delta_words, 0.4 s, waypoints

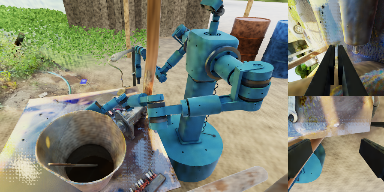R -55 703 1282, -1 100 1, -12 -1 99, 72. L -373 689 701, -81 55 -19, 57 81 -12, 4. Camera 835, 0 56 83, 100 0 0

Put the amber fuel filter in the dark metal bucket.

R right 0 L left 12 down 25 near 5 cw 4 close 1
